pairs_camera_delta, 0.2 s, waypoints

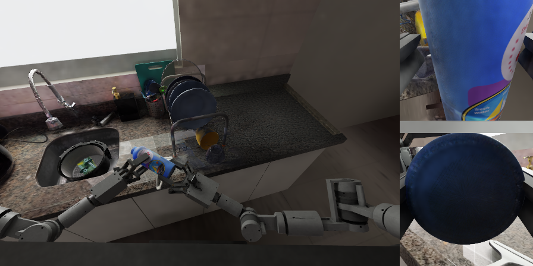R -129 141 665, -88 -45 16, 45 -67 59, 60. L -201 107 675, 69 -53 49, 16 -55 -82, 71. Base. Camera 758, 1 -66 -75

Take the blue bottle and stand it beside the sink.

R: position x=+0 y=+0 z=+0 rotation rx=+0.5 ry=+0.3 rz=-0.2 grip=-10 | L: position x=+4 y=-4 z=+3 rotation rx=+0.2 ry=+0.2 rz=-0.2 grip=-5 | base forward=+0 left=+0 turn_left=-0.1
